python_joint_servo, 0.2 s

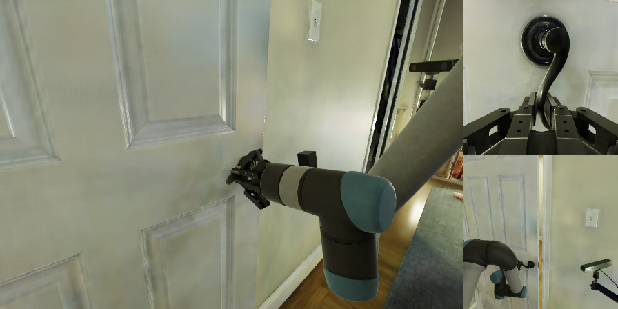R joints -173 -39 107 -235 -108 90, 716 145 143, 96 -19 -20, -21 -2 -98, 11. Camera 407 526 357, 62 -71 -32, -75 -66 1
arm.servo_j([-3.021, -0.689, 1.867, -4.102, -1.885, 1.576])
arm.gripper.move(0.011)

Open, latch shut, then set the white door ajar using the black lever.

arm.servo_j([-3.041, -0.673, 1.831, -4.085, -1.838, 1.564])
arm.gripper.move(0.000)
